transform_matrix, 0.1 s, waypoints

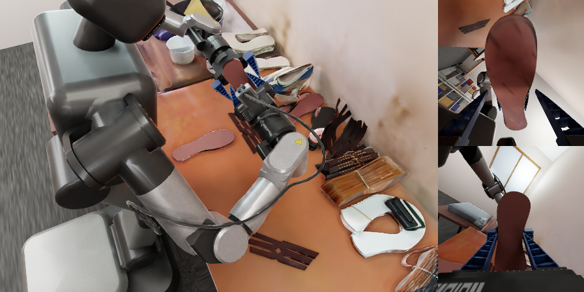R 353 -8 350, -1 100 0, 82 1 57, 55. L 373 8 317, 0 -100 -1, 82 0 57, 100. Camera 10 -591 958, 25 54 -80, 91 -42 0
right matrix: -0.573 0.820 -0.012 0.353 -0.011 0.007 1.000 -0.008 0.820 0.573 0.005 0.350; gripper: 0.055
left matrix: 0.567 0.824 0.002 0.373 0.007 -0.002 -1.000 0.008 -0.824 0.567 -0.007 0.317; gripper: 0.100

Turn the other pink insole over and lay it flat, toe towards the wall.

right matrix: -0.579 0.815 -0.001 0.352 -0.005 -0.002 1.000 -0.008 0.815 0.579 0.005 0.350; gripper: 0.033
left matrix: 0.796 0.604 0.034 0.365 0.040 0.003 -0.999 0.035 -0.604 0.797 -0.021 0.322; gripper: 0.101
